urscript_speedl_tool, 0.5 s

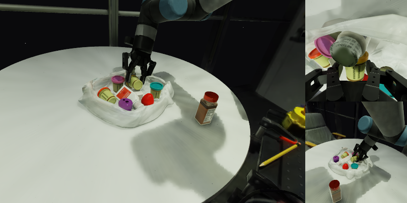R -27 322 596, -13 87 -48, 86 33 37, 46. Camera 383, 7 57 82, 99 -12 0

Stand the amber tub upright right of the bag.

speedl(in_tool([-0.019, -0.008, -0.020, 0.00, 0.00, 0.00]), a=5)
rq_move(250)
